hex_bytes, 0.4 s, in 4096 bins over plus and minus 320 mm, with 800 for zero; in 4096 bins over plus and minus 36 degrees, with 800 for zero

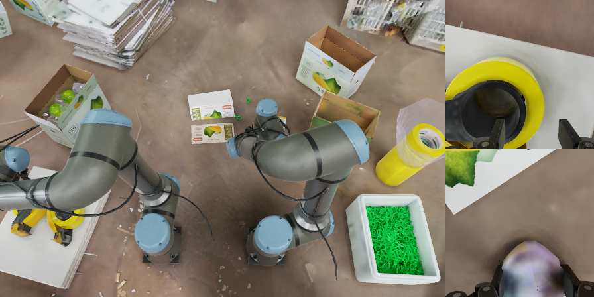R 149 1257 664, -1 100 0, 73 0 -68, 58. L -747 1107 417, 0 100 0, 2 0 100, 54. Camera 1269, -1 89 46, 100 1 0

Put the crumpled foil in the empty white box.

8008037A5800800800CA9800800800800800800632
